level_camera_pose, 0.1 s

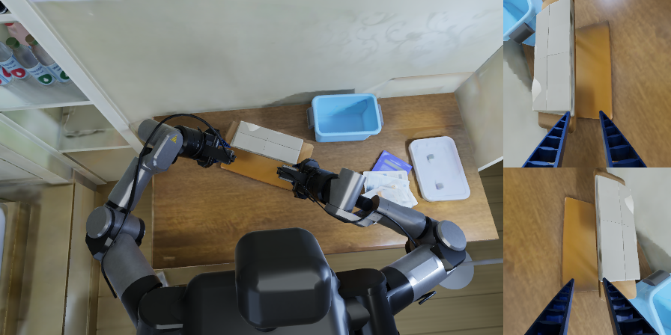R 128 1072 340, -37 81 46, 29 -37 88, 36. L -95 1073 413, 57 80 15, -29 37 -88, 35. Camera 1290, -1 95 32, 100 1 0
R532768335463581546529463588036 L476768353557580515471537412035

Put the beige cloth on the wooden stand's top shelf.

R536764328463581546529463588039 L469764350557580516471538412038
